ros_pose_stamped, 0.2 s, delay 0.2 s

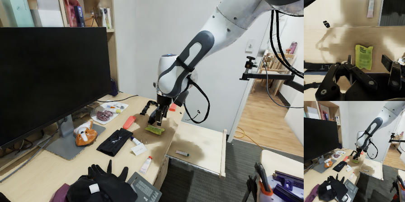R 588 -214 80, 2 -2 -100, -19 98 -3, 77. Camera 267 386 550, 48 -74 -46, -82 -57 5
pose: {position: {x: 0.5875, y: -0.2143, z: 0.0801}, orientation: {x: -0.094, y: 0.995, z: -0.013, w: 0.010}}
gripper: {position: 0.0771}

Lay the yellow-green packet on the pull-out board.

pose: {position: {x: 0.6118, y: -0.2063, z: 0.0816}, orientation: {x: -0.089, y: 0.996, z: 0.002, w: 0.001}}
gripper: {position: 0.0774}
